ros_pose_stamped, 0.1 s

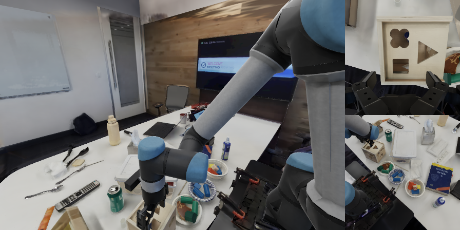R 359 313 178, 0 0 -100, 20 -98 0, 85. Camera 100 526 684, 61 -71 -36, -75 -66 1
pose: {position: {x: 0.3591, y: 0.3135, z: 0.1783}, orientation: {x: 0.995, y: 0.102, z: 0.000, w: 0.002}}
gripper: {position: 0.0850}

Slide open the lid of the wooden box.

pose: {position: {x: 0.3599, y: 0.3143, z: 0.1723}, orientation: {x: 0.995, y: 0.102, z: 0.000, w: 0.002}}
gripper: {position: 0.0450}
